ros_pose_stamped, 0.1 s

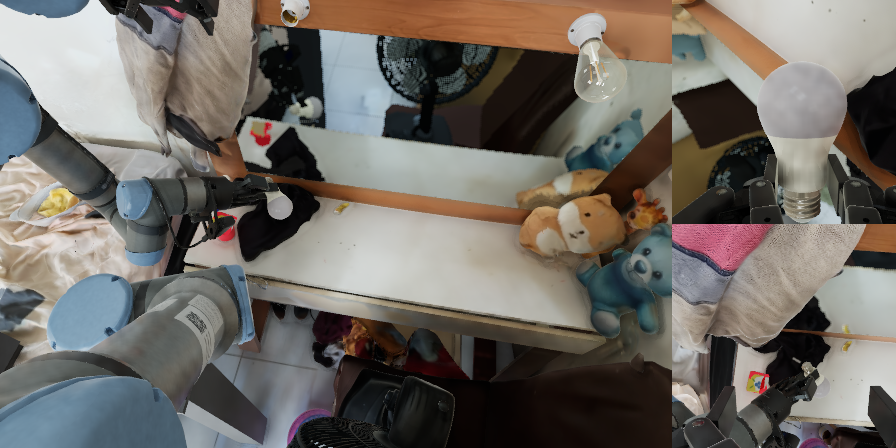R 370 -287 612, 46 -3 -89, 0 -100 3, 87. L 413 -347 198, 54 -68 -50, 5 61 -79, 35. Camera -163 -570 913, 57 6 -82, 10 -99 -1
right_pose: {position: {x: 0.3701, y: -0.2866, z: 0.6116}, orientation: {x: 0.972, y: 0.001, z: 0.237, w: 0.013}}
right_gripper: {position: 0.0875}
left_pose: {position: {x: 0.4132, y: -0.3466, z: 0.1978}, orientation: {x: -0.102, y: 0.859, z: -0.427, w: 0.263}}
left_gripper: {position: 0.0348}

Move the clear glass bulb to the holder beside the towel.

left_pose: {position: {x: 0.4141, y: -0.3500, z: 0.2012}, orientation: {x: -0.113, y: 0.854, z: -0.440, w: 0.254}}
left_gripper: {position: 0.0000}
